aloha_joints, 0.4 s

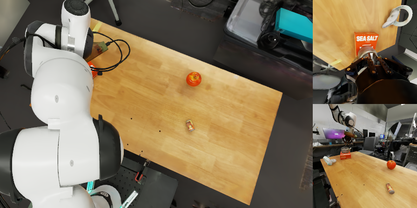R joints -3 29 37 -108 7 134 -44, 521 386 180, -15 33 -93, -91 33 27, 11. Camera 294 -115 990, 21 9 -97, 41 -91 0
[-0.060, 0.514, 0.646, -1.880, 0.124, 2.346, -0.765, 0.13]

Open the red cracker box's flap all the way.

[-0.214, 0.617, 0.700, -2.068, 0.249, 2.565, -1.052, 0.00]
